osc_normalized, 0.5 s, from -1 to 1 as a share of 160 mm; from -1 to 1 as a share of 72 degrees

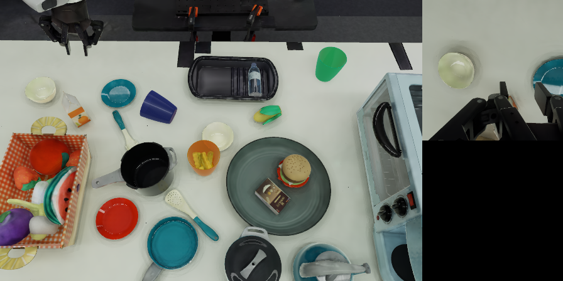R 403 -388 147, 5 -22 -97, -10 97 -23, 37. Camera 972 -54 749, -45 0 -89, 1 100 0

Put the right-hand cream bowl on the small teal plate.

[0.058, -0.212, -0.175, -0.041, 0.007, 0.016, 0.14]
